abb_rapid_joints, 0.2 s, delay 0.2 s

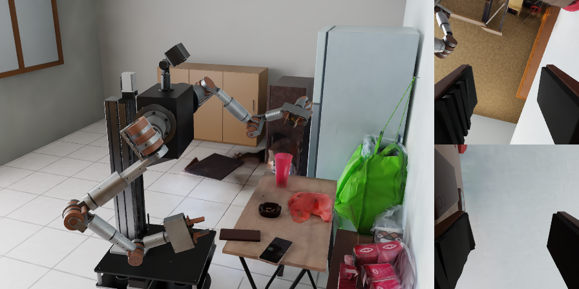R joints -147 73 85 -103 20 -64 -98, 325 -366 63, 93 22 31, -30 -5 95, 50. L joints -132 -69 100 -73 76 -89 51, 634 197 342, -19 -97 -18, 95 -13 -28, 40. Torso joints 423. Base. Head 0 54. Camera 657 -1788 941, -18 92 -34, 98 19 0
T_ROB_R: MoveAbsJ [-146.8,72.6,85.2,-102.9,19.5,-64.3,-98.1], vmax, fine, tool0;
T_ROB_R: g_MoveTo 50.1;
T_ROB_L: MoveAbsJ [-132.1,-69.4,100.0,-73.2,75.6,-89.1,50.6], vmax, fine, tool0;
T_ROB_L: g_MoveTo 39.9;
Set_torso [423.3];
Set_base [0.0,0.0,0.0];
Set_head [0.0,54.5];

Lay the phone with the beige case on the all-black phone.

T_ROB_R: MoveAbsJ [-142.7,59.6,94.7,-93.8,10.6,-72.6,-76.2], vmax, fine, tool0;
T_ROB_R: g_MoveTo 49.8;
T_ROB_L: g_MoveTo 40.0;
Set_base [-0.1,0.0,0.0];
Set_head [0.0,54.3];
